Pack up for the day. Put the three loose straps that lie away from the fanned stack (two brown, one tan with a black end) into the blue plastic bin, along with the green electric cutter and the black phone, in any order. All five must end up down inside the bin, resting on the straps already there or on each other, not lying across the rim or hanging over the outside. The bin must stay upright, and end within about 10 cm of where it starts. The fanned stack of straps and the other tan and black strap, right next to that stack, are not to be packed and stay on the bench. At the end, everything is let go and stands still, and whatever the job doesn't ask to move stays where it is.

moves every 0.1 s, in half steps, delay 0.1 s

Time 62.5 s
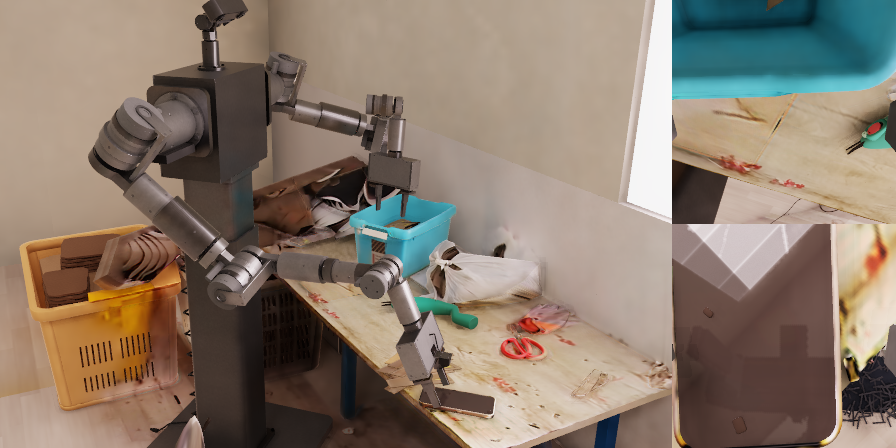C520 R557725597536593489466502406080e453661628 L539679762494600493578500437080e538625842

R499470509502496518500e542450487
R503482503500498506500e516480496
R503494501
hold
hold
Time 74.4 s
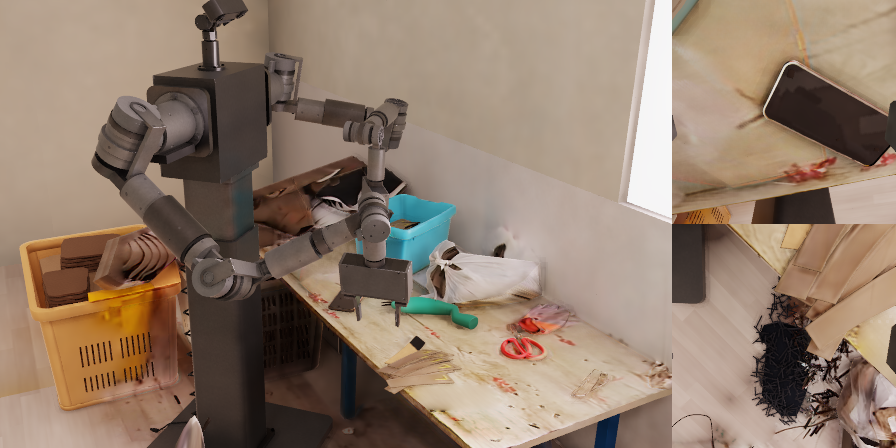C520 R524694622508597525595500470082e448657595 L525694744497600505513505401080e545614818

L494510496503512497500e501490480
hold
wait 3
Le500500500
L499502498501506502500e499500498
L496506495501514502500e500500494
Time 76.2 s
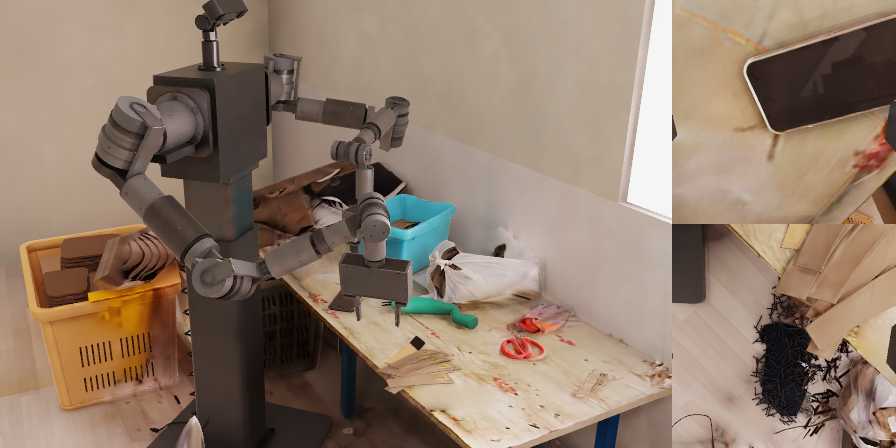C520 R524694622508596525595500470082e448657595 L519705736499600504437503422080e545611806

L484526485499554503500e496502478
L484526485499554503500e496502478
L484526485499554503500e496500476
L484524486498554501500e496500478
L485524488498552501500e496500478
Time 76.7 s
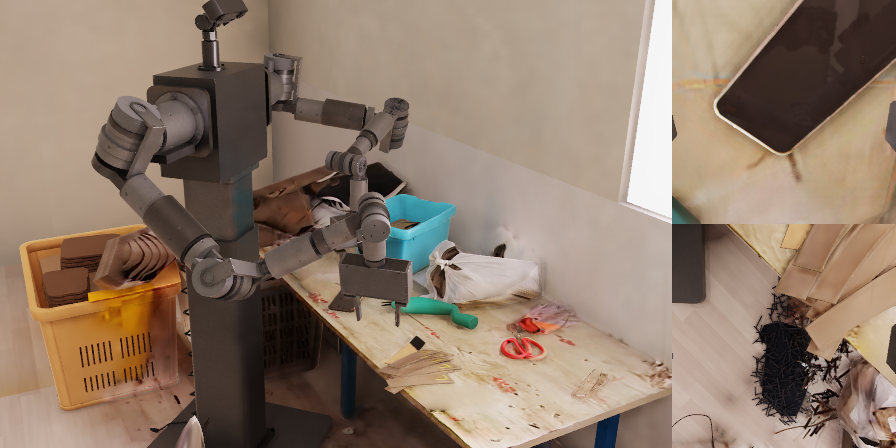C520 R524694622508596525595500470082e448657595 L514712732499600503407500464080e544612800

L485524488498550501500e496502478
L488522490500548500500e495502481
L486520490500544500500e495502481
L486518490498538501500e496500484
L489516493498534501500e497500486
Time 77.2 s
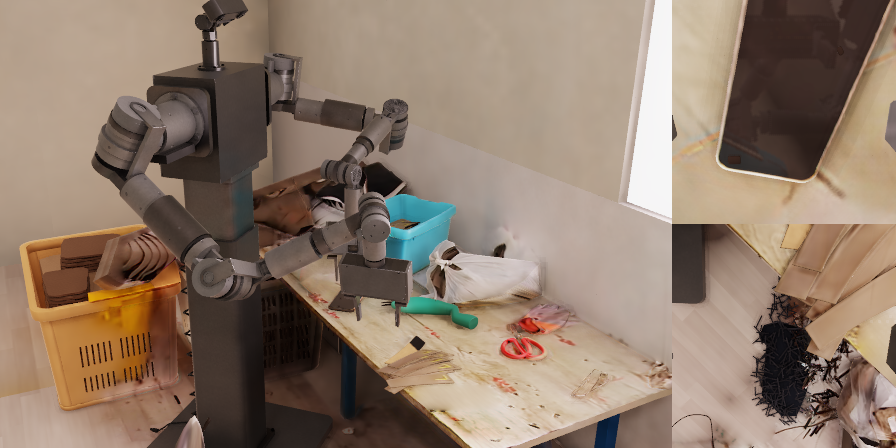C520 R524694622508596525595500470082e448657595 L511718729499600501400499508080e543612795

L492514496500528500500e498500488
L494510496500522500500e497500491
L496508495500518500500e497502492
L497504499500510500500e499500496
Le499500498
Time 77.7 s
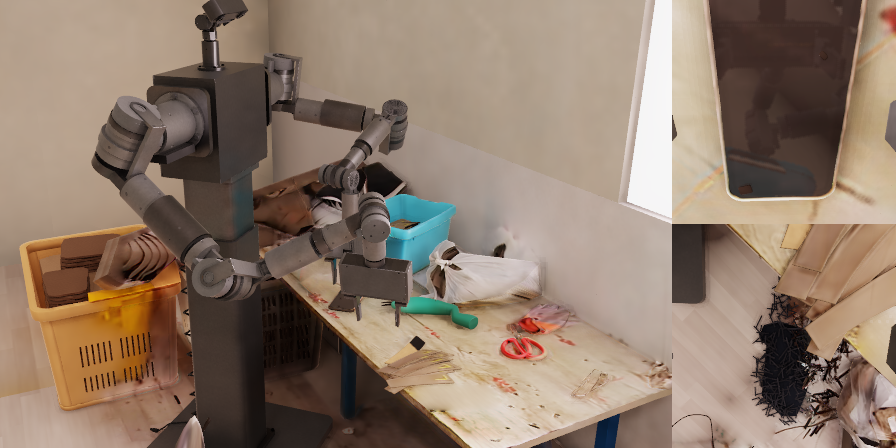C520 R524694622508596525595500470082e448657595 L509721728499600501405499530080e543612793

hold
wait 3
L500516500e497510499
L499544498500504500500e492528495
L496550501e492532495
L494528502e495518498
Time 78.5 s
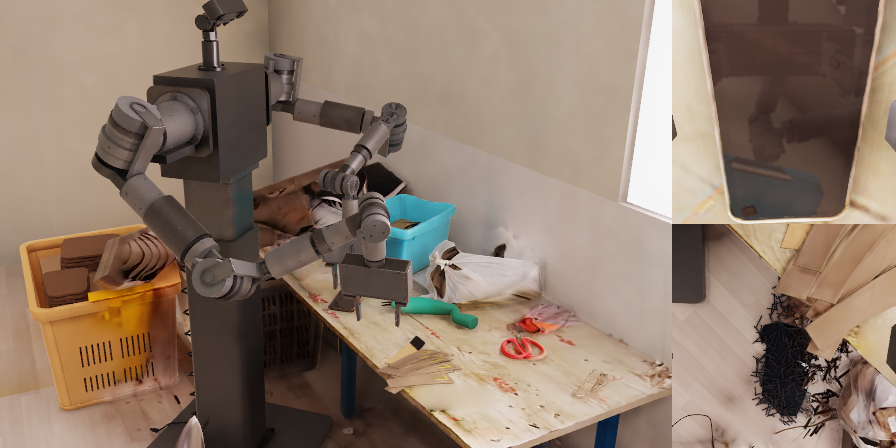C520 R524694622508596525595500470082e448657595 L509726727500600500405499532080e542614792

L498506501
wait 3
L498502501
L496504501500502500500
L498506501
L500508500
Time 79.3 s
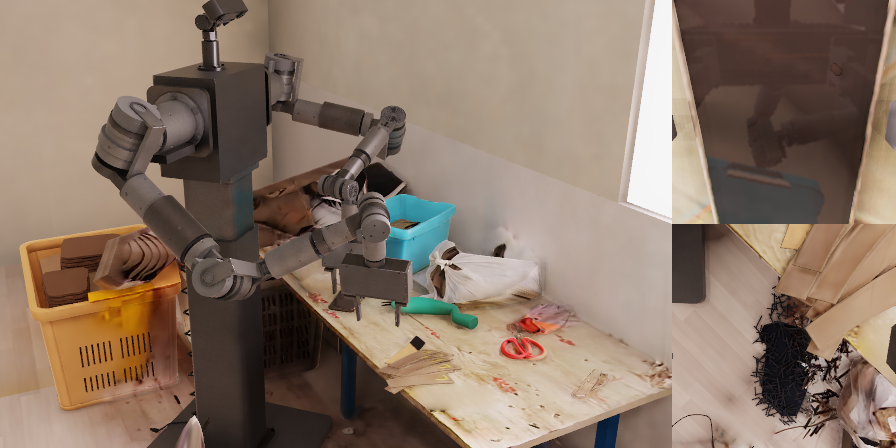C520 R524694622508596525595500470082e448657595 L509728727499600501405499533080e541617792

L500506500
L500506500
L500506500
L498504501
L498504501
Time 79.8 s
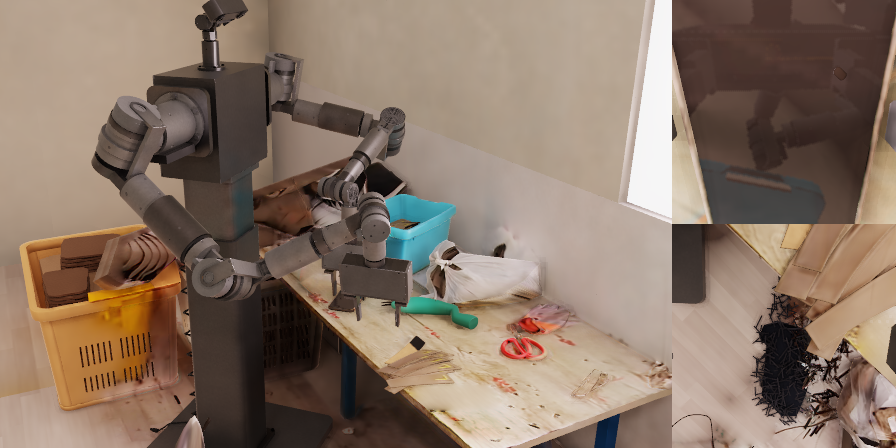C520 R524694622508596525595500470082e448657595 L509730727499600501406499533080e541618792

L500506500
L500506500
L500504500
L497504499
L497506499
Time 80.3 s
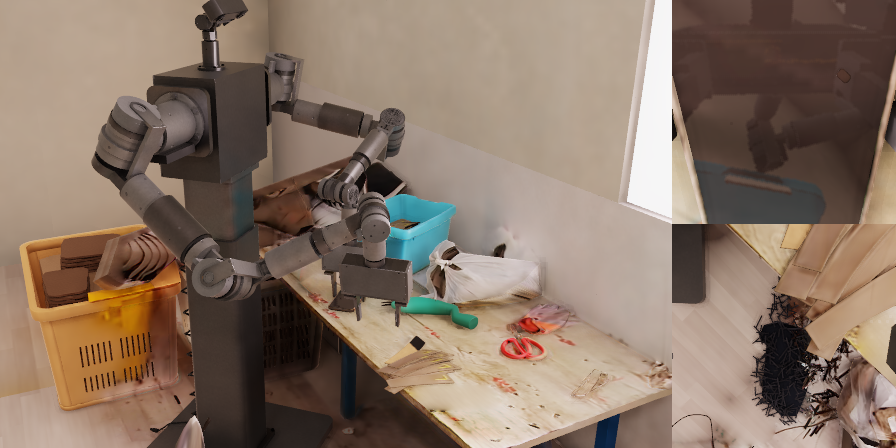C520 R524694622508596525595500470082e448657595 L509731727499600501406499533080e541618792

L500506500
hold
hold
hold
hold
L500500500500500500475
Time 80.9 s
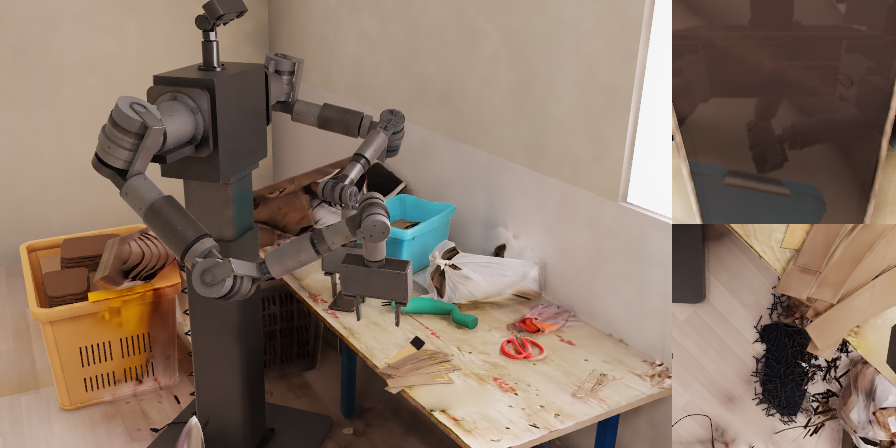C520 R524694622508596525595500470082e448657595 L509732727499600501406499533080e541619791

L500500500500500500475
L500500500500500500483
L500500500500500500483
L500500500500500500483
L500488500
L500476500
L500474500
L502486499
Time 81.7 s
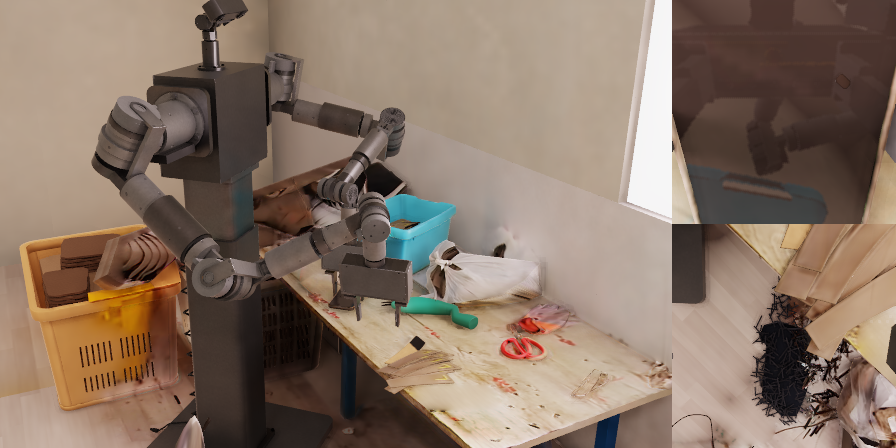C520 R524694622508596525595500470082e448657595 L508730728499600501406499533073e541618791

L500496500
hold
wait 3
L516474503e506484511
L550410516502506499490e521448541
L579338531501514497490e531410574
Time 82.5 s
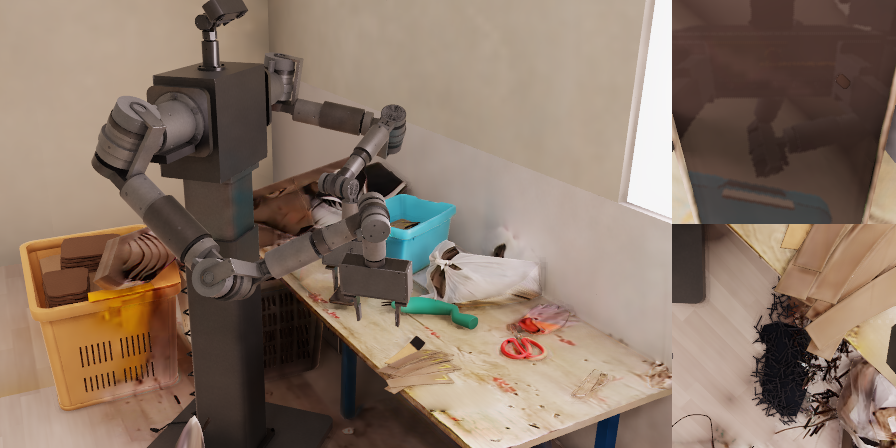C520 R524694622508596525595500470082e448657595 L510724729499600502406498535073e542613794

L583298542499518498490e530392595
L566306548497518499490e520398595
L540366534497514497490e507430568
L519442512497506497490e502470529
L506486500
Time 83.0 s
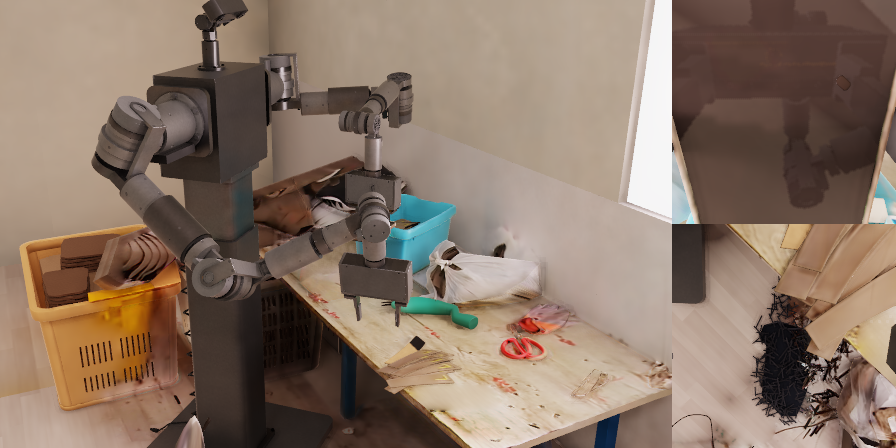C520 R524694622508596525595500470082e448657595 L525684738501600502412500548073e547593812

hold
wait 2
L510500511e501502515
L540500541e500502553
L573500578e496502599
L593498615499498503490e486504637
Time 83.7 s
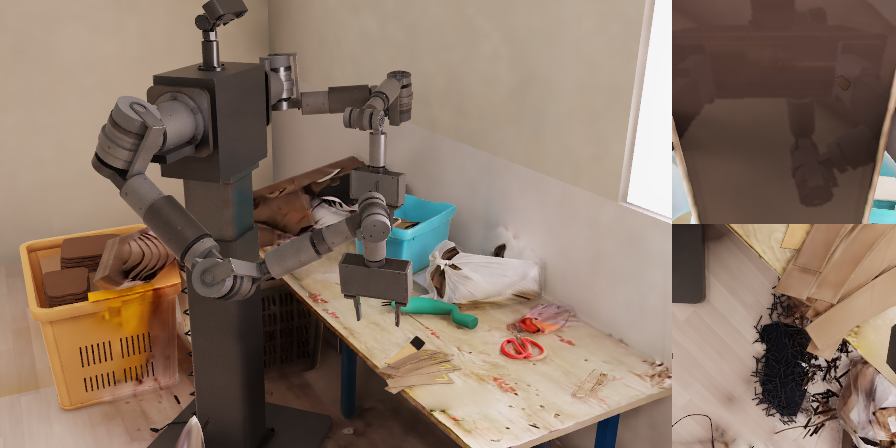C520 R524694622508596525595500470082e448657595 L530683744501600501413500550073e547593820

L597498639e472504659
L589500651497496503490e458506660
L573502648e449506646
L549502625e450506616
L527502580e465504572
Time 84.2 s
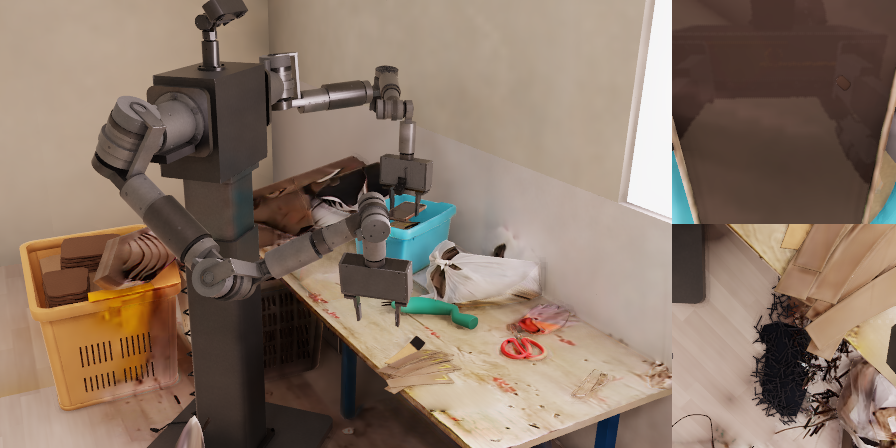C520 R524694622508596525595500470082e448657595 L551683777499600500414499551073e539594853

L510500535e484500531
L503500509
hold
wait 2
L503538526499506498490e487520522
L502612582499520498490e460552559
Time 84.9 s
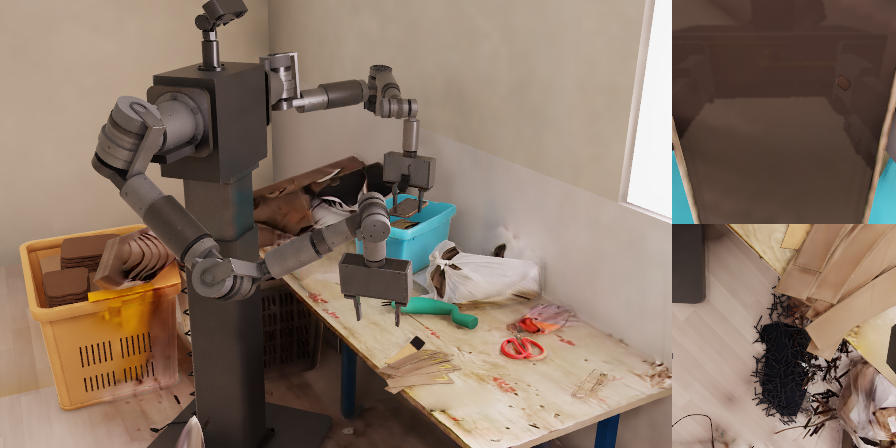C520 R524694622508596525595500470082e448657595 L554685785499600500414500550073e535595862

L489630606503520501490e451556569
L484572567505506502490e471530538
L492518520
hold
hold
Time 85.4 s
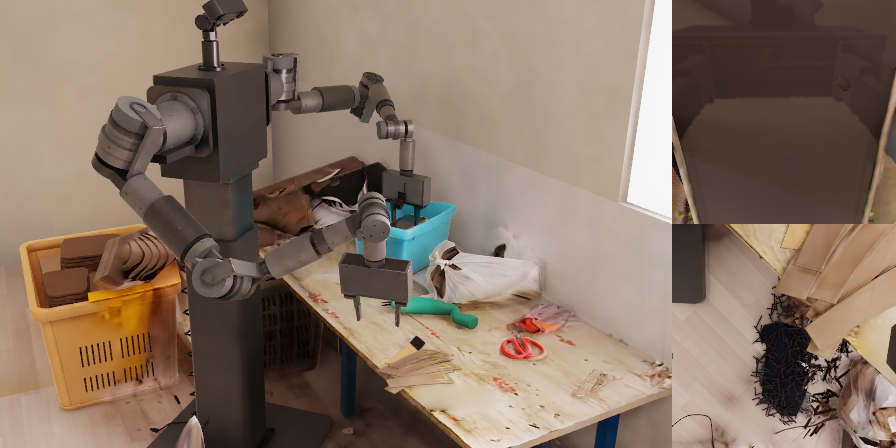C520 R524694622508596525595500470082e448657595 L553702800500600501419499559073e528603871

hold
L500502500
L500504500
L500504500
L500506500
L500506500
L500506500
L499506498
L500506500e496516501
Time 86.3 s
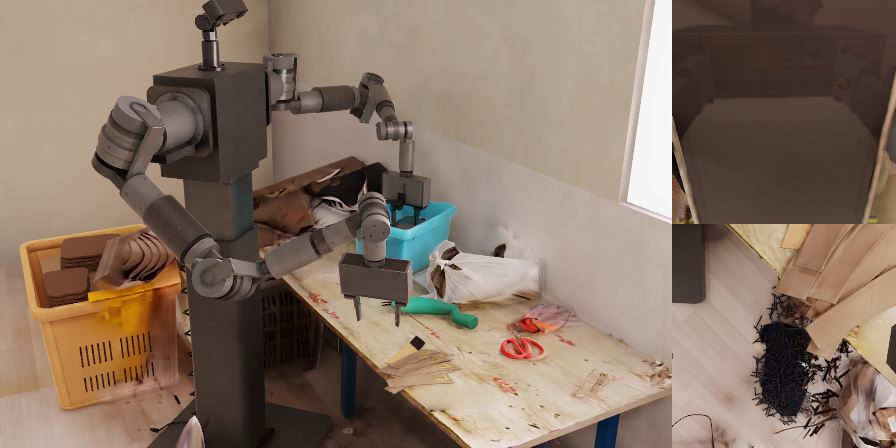C520 R524694622508596525595500470082e448657595 L553703799500600501420500559073e528603871

L500502500500500500514e495516504
L497502499498500501508
hold
hold
hold
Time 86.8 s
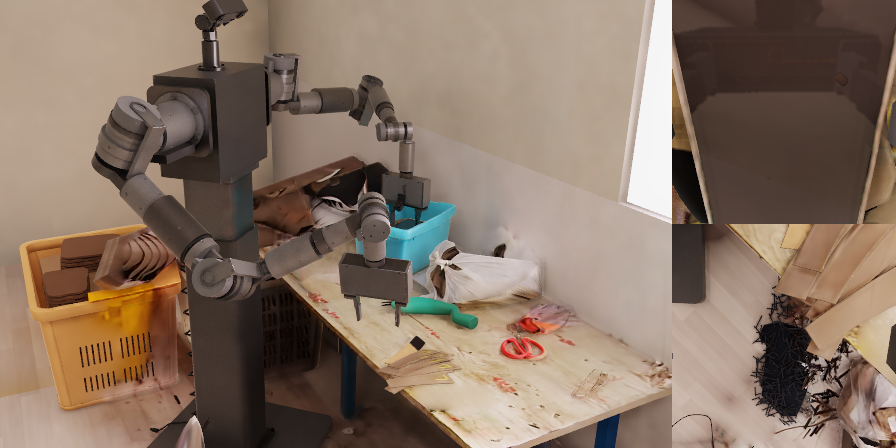C520 R524694622508596525595500470082e448657595 L553704799500600500419500559081e529605871

hold
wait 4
L495474468503516503500e523488470
L479412408511554507500e566452406
L469360373519584506500e588414355
L474374399518572502500e564414372
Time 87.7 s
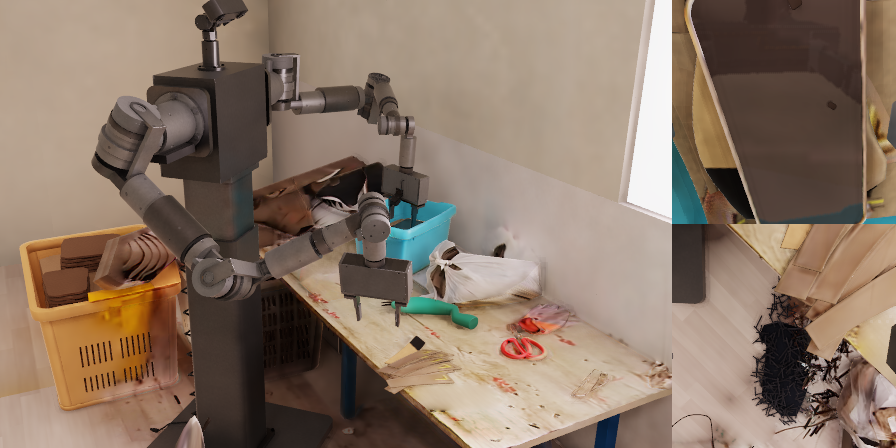C520 R524694622508596525595500470082e448657595 L549693790496600507437492577081e534601862

L491436450508532497500e526454437
L501484485501506497500
hold
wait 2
L505500485498504501500e503498490
L516504445495514498500e514498457
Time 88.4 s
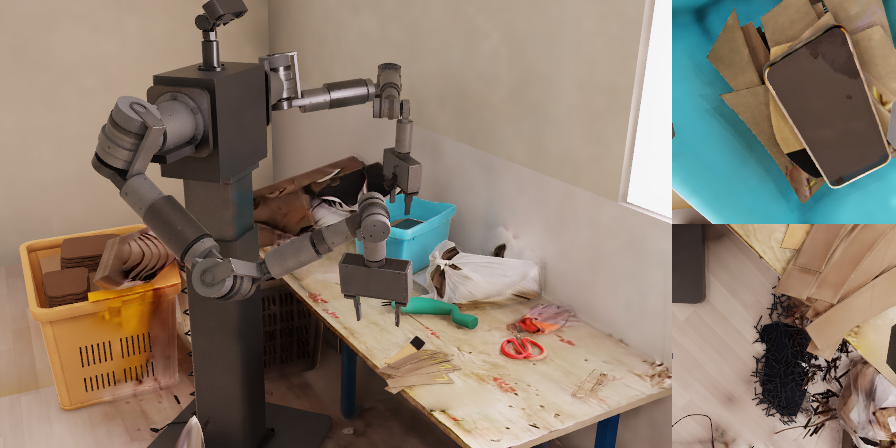C520 R524694622508596525595500470082e448657595 L547681779498599513457488589081e542591845

L529508392494524494500e526496412
L533510344490536491500e528494371
L527510310488544490500e523492345
L515508295488546490500e510492335
L500506294487544488500e496494336
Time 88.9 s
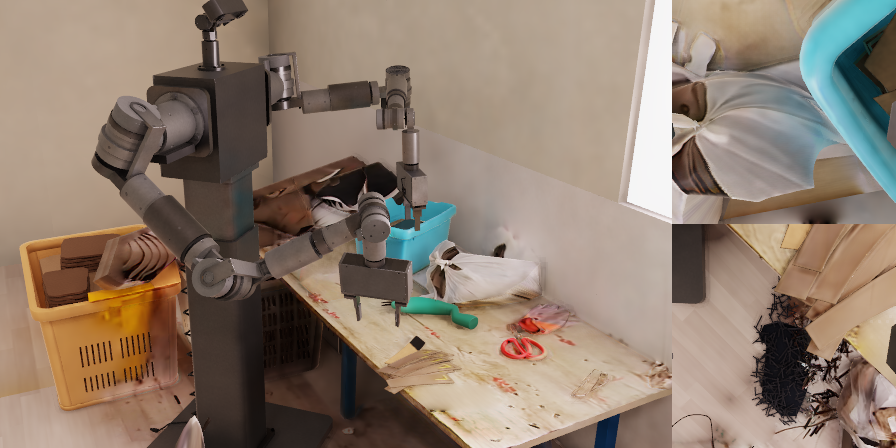C520 R524694622508596525595500470082e448657595 L555683745507600503483498599081e547590821

L486504314489540487500e485498352
L478500351491534488500e479500382
L481500407495522493500e484500427
L491500463499508498500e493500469
L497500491
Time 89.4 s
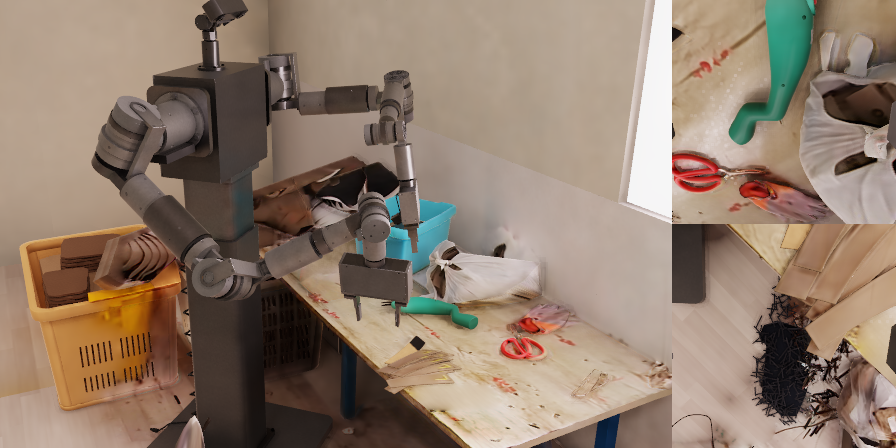C520 R524694622508596525595500470082e448657595 L552683708515599492512507599081e544590792

hold
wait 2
L508526497504502494500e496512482
L527588492517508481500e481544437
L536644483531516468500e457578386
L529656468536524459500e431598363
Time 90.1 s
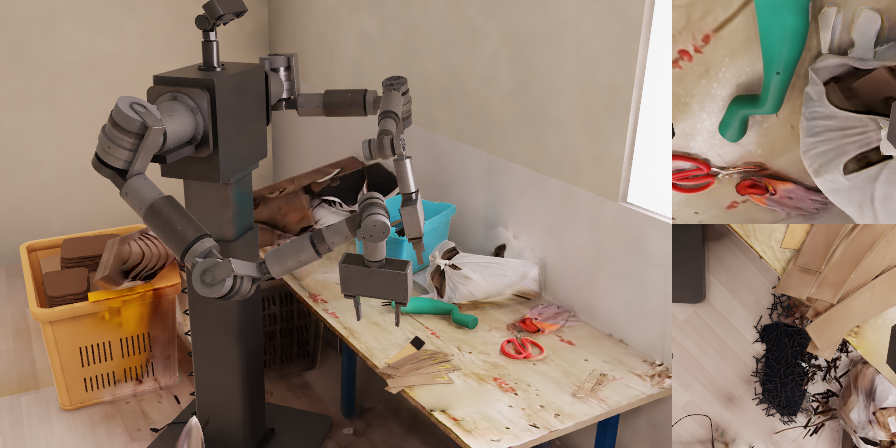C520 R524694622508596525595500470082e448657595 L559695707525597499515497599081e541595784

L512626457530530459500e421592375
L496576461520524472500e438562418
L491530480509510488500e470526464
L494508494
hold
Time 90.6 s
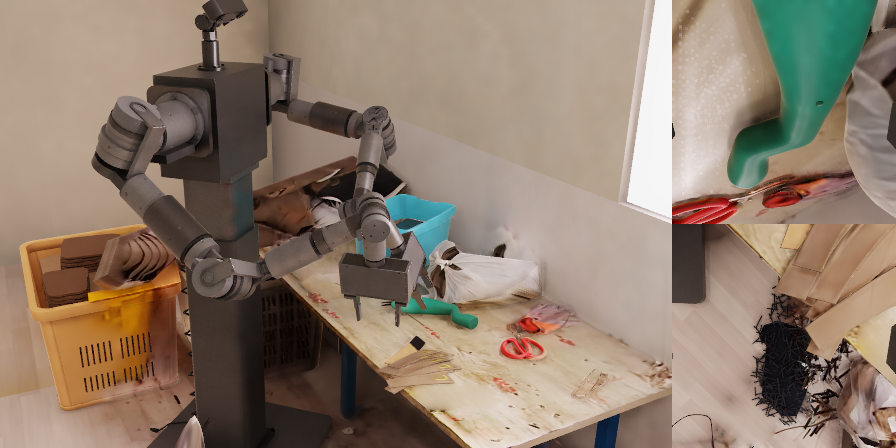C520 R524694622508596525595500470082e448657595 L561717700549587510528474592081e528611762

hold
hold
L507504502500502500463
L510510505500504500463
L513510506502504499482
L511508507
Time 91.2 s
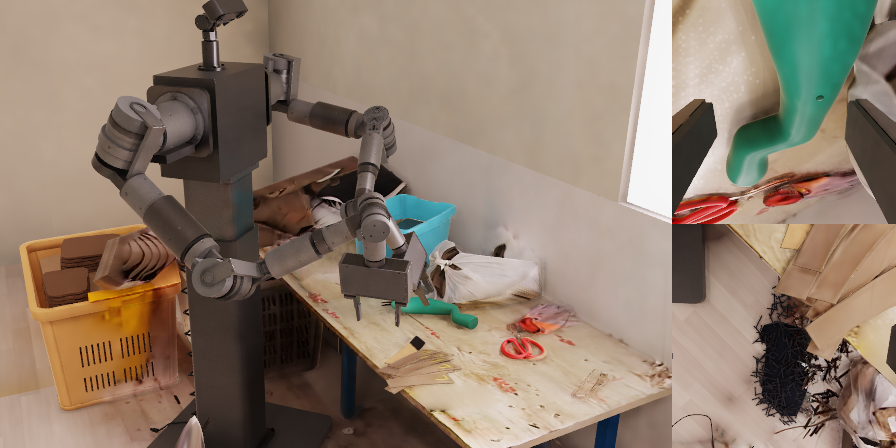C520 R524694622508596525595500470082e448657595 L563717700549587509529474592048e529611762

L508508505
L508510505e502518512
L508508505e502520512
L504510505501500502500
L506508504
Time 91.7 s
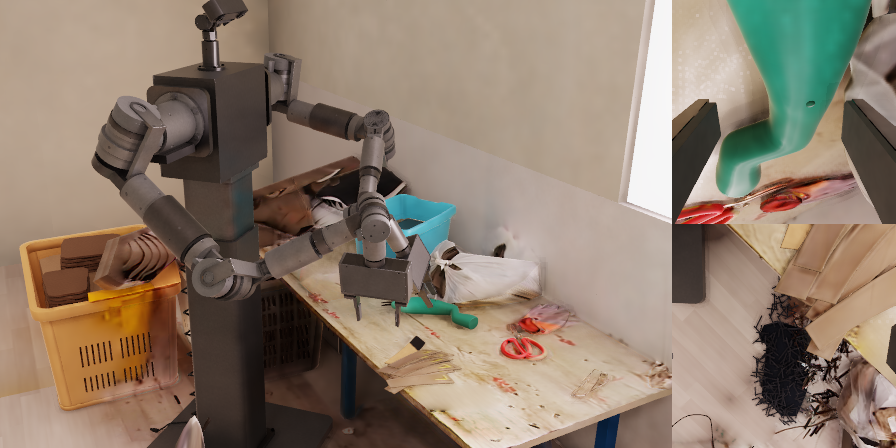C520 R524694622508596525595500470082e448657595 L565719702550586509530473591046e529614764

L506506504
L506506504500502500500
L505504502
L503504503
L503504503e501516508
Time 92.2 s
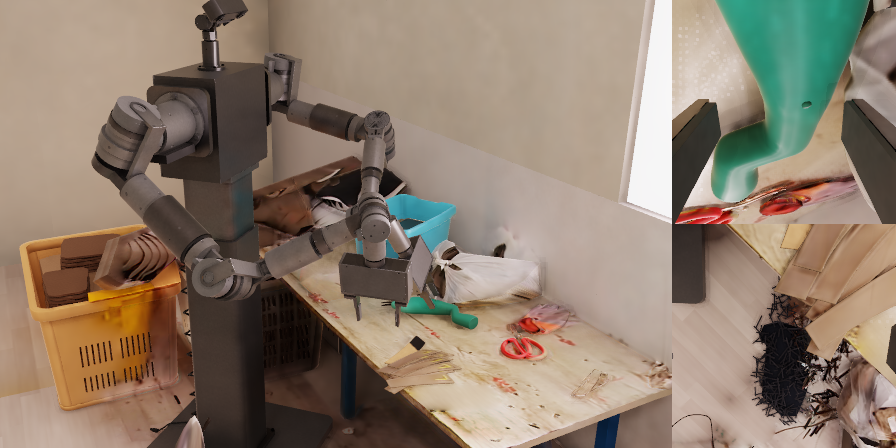C520 R524694622508596525595500470082e448657595 L566720702549587509531473591046e529615765

L503504503e501516508
L501506504
L503504503
L503504503
L503504503
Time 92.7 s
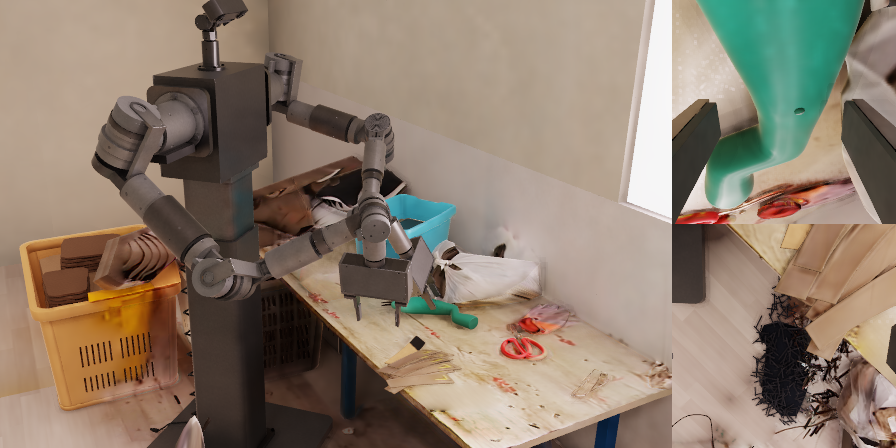C520 R524694622508596525595500470082e448657595 L567721703549586509531473591046e529617766

L503504503502502499500
L503504501
L503504501
L503502503e501514508
L503502501e502514510
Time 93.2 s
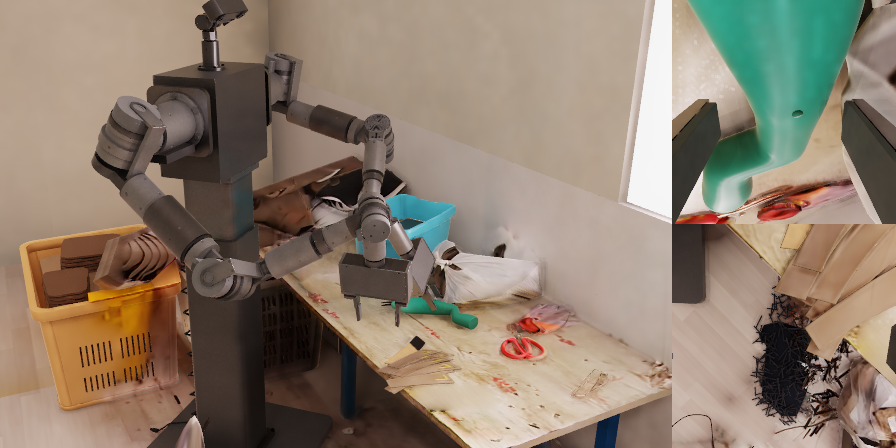C520 R524694622508596525595500470082e448657595 L568722703550586509532472591046e529617766

L498504501
hold
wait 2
L504508501
L509514501
L510516503500502500500
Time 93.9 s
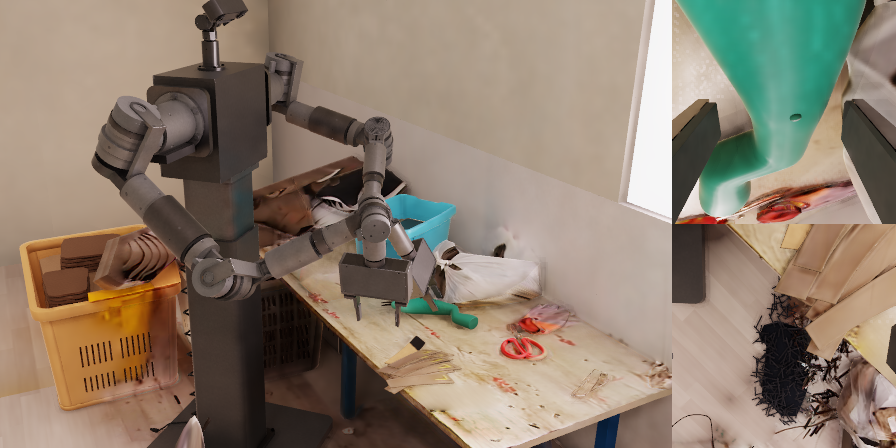C520 R524694622508596525595500470082e448657595 L569723703550586509532472591046e529620767

L507514502
L504514501
L504512501
L505510502
L505510502
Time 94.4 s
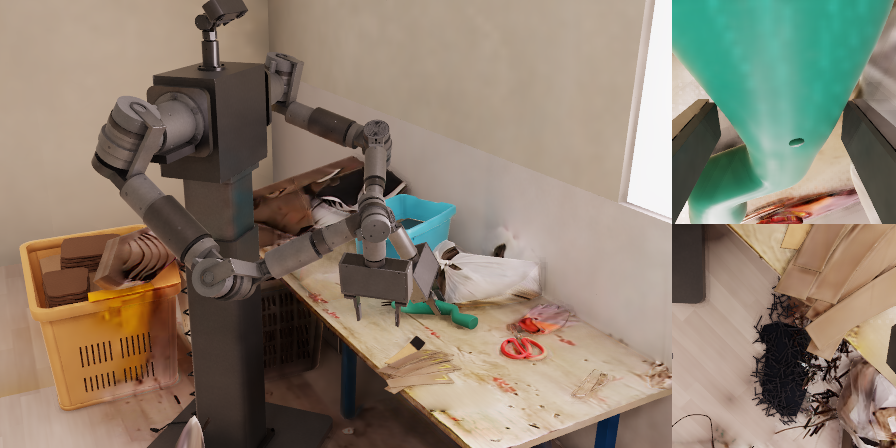C520 R524694622508596525595500470082e448657595 L571726704550586509532472591046e528622767

L503508501
L500504500500500500460
L500500500500502500460e499510504
L500500500500500500466
L498502501500500500466
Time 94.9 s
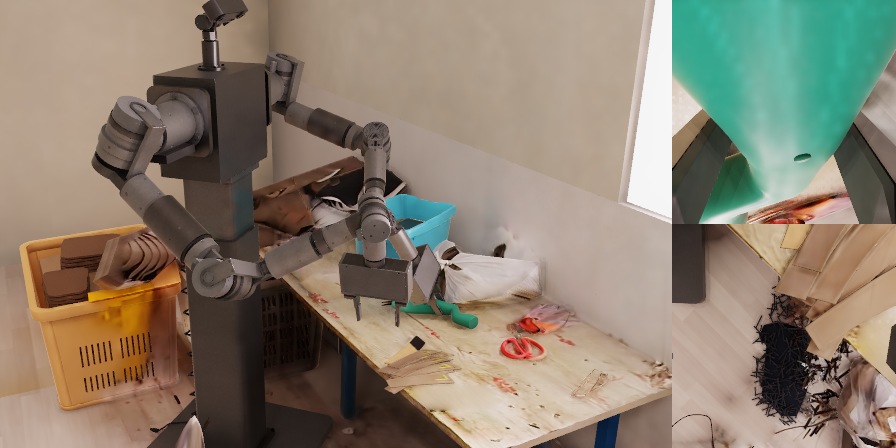C520 R524694622508596525595500470082e448657595 L572727704550586508533472590035e528623767

L499500498500500500466
L500488500
L502474499
L502470499
L504480499
